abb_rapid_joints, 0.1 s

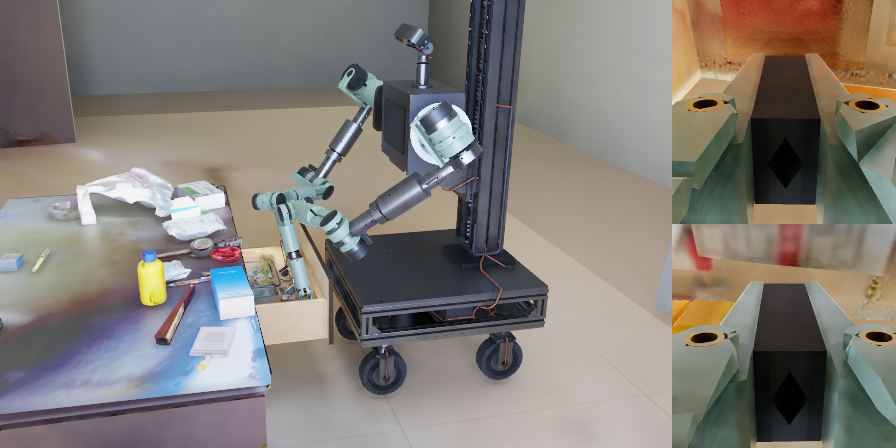R joints 131 -96 -115 -66 32 102 44, 402 -84 246, -19 10 -98, 0 -99 -10, 0. L joints 34 107 -15 -53 -60 92 -80, 404 70 250, -20 22 -96, 0 -98 -22, 0. Torso joints 186. Base. Head 0 52. Camera 732 1930 1241, -20 -92 -34, -98 22 0
T_ROB_R: MoveAbsJ [130.5,-96.3,-114.8,-66.0,32.0,102.5,43.5], vmax, fine, tool0;
T_ROB_R: g_MoveTo 0.0;
T_ROB_L: MoveAbsJ [34.1,106.9,-14.7,-53.1,-60.3,92.2,-80.5], vmax, fine, tool0;
T_ROB_L: g_MoveTo 0.0;
Set_torso [185.5];
Set_base [0.0,0.0,0.0];
Set_head [0.0,52.0];

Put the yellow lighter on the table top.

T_ROB_R: MoveAbsJ [132.4,-96.0,-113.3,-69.6,33.0,107.7,44.9], vmax, fine, tool0;
T_ROB_L: MoveAbsJ [31.8,105.5,-16.9,-57.7,-61.6,96.5,-82.7], vmax, fine, tool0;
Set_head [0.0,51.9];
